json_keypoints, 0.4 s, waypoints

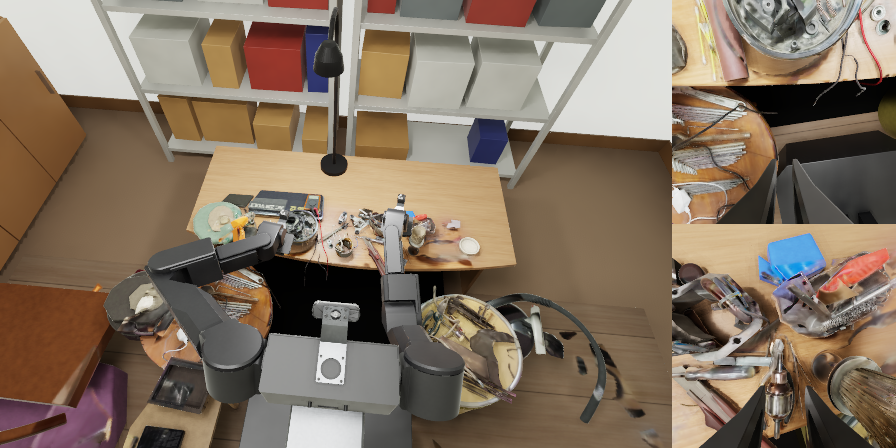R 594 -190 110, 35 -19 -92, -18 -97 14, 28. L 449 211 149, 22 -3 -98, -15 -99 0, 12. Camera -190 -6 1283, 56 3 -83, 9 -100 2
{"right": {"points": [551.9, -166.8, 219.8, 598.0, -166.6, 106.4, 589.4, -213.6, 113.1]}, "left": {"points": [422.6, 215.0, 265.6, 446.3, 195.7, 148.5, 451.2, 227.0, 148.6]}}

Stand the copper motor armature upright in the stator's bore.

{"right": {"points": [568.5, -161.5, 186.8, 597.7, -163.8, 67.9, 588.7, -210.8, 76.5]}, "left": {"points": [418.1, 214.2, 268.2, 443.5, 194.0, 151.6, 448.9, 224.6, 151.7]}}
